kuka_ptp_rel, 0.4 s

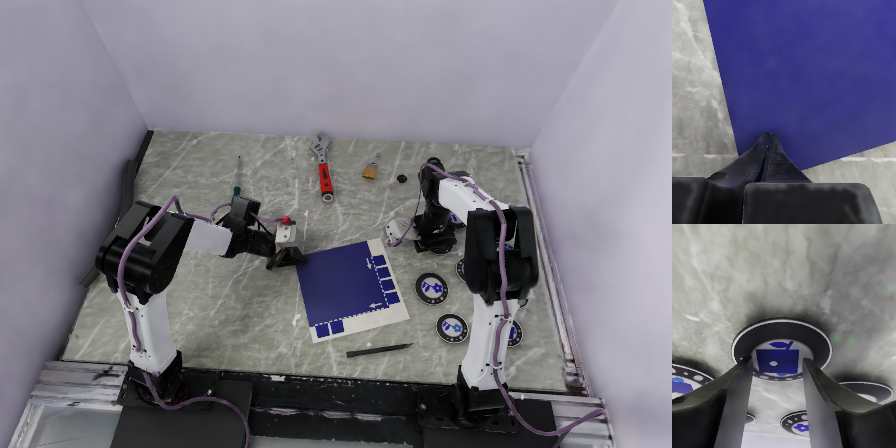R joints 9 121 85 -56 1 -99, 394 -278 24, -1 -1 -100, 95 32 -1, 38. L joints -18 114 50 9 60 50, 319 61 20, 2 -92 -40, -100 -2 -1, 0. Camera -133 -42 920, 53 3 -85, 6 -100 1

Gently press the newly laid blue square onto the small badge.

R: PTP_REL {A1 -0.09, A2 -4.55, A3 0.10, A4 -0.14, A5 -0.13, A6 -0.09}
R: GRIP(37.2)
L: PTP_REL {A1 0.03, A2 0.04, A3 -0.05, A4 0.15, A5 0.10, A6 -0.04}
